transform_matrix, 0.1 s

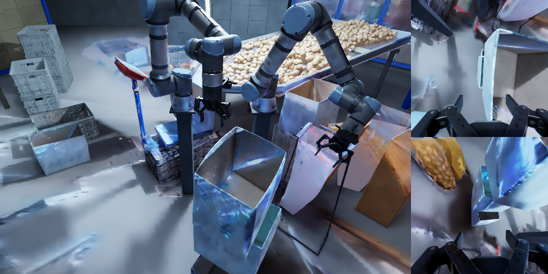R -516 -438 781, -26 51 -82, 54 78 32, 87. L -541 69 984, -6 -1 -100, -44 -90 4, 87. Camera -1394 69 1517, 82 3 -57, 3 -100 0
right matrix: -0.802 0.539 -0.257 -0.516 0.360 0.780 0.512 -0.438 0.476 0.319 -0.819 0.781; gripper: 0.087
left matrix: 0.895 -0.442 -0.065 -0.541 -0.444 -0.896 -0.011 0.069 -0.053 0.039 -0.998 0.984; gripper: 0.087

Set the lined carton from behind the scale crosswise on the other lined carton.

right matrix: -0.802 0.539 -0.257 -0.516 0.359 0.780 0.513 -0.438 0.477 0.319 -0.819 0.782
left matrix: 0.893 -0.445 -0.063 -0.533 -0.447 -0.895 -0.009 0.073 -0.052 0.036 -0.998 0.988
